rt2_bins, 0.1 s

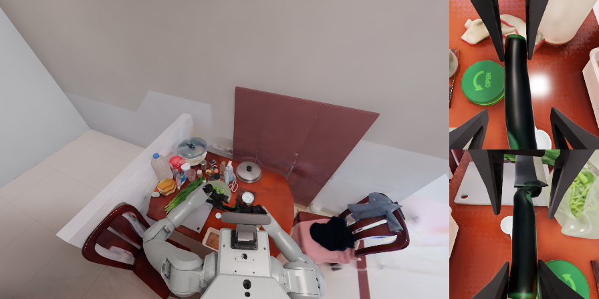R 447 21 159, 25 77 -59, 95 -32 -1, 28. L 472 92 160, -29 -63 -72, -91 41 1, 62. Camera -97 57 1383, 69 4 -72, 6 -100 -1

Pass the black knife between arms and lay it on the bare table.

0 128 127 128 128 128 128 255 128 130 134 128 128 128 76
